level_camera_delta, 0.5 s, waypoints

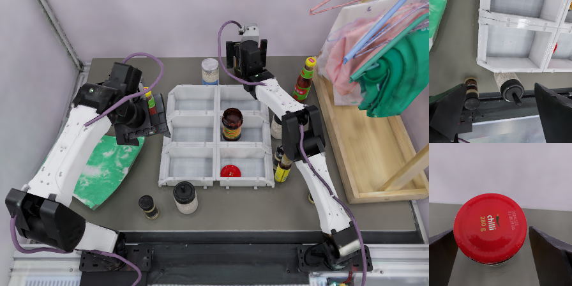R 90 866 865, -5 27 96, 100 -1 5, 86. L -185 743 444, 18 92 36, 96 -24 12, 86. Camera 969, -2 87 49, 100 2 0

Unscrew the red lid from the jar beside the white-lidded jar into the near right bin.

R497498504516501503501 L500500500500500500501
